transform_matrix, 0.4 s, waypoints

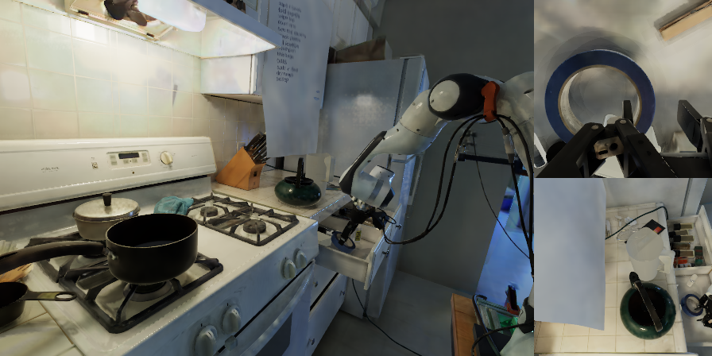R 517 -369 78, 33 1 -95, 0 100 1, 46. Camera 259 671 544, 53 -82 -22, -83 -55 8
matrix: -0.945 -0.002 0.326 0.517 0.001 1.000 0.007 -0.369 -0.326 0.007 -0.945 0.078; gripper: 0.046

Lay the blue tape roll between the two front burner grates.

matrix: -0.944 0.001 0.329 0.525 0.000 1.000 -0.003 -0.373 -0.329 -0.003 -0.944 0.056
